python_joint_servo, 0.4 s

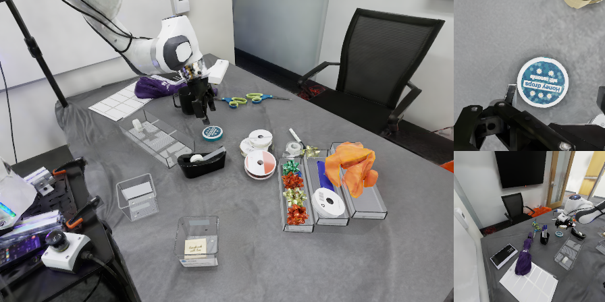R joints -21 36 21 -110 -42 148 -105, 647 -31 92, 14 -16 -98, -74 -68 1, 88. Camera 267 -737 620, 40 64 -66, 82 -57 -7
arm.servo_j([-0.372, 0.634, 0.358, -1.928, -0.725, 2.578, -1.826])
arm.gripper.move(0.088)

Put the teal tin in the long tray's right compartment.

arm.servo_j([-0.432, 0.713, 0.428, -1.844, -0.616, 2.502, -1.953])
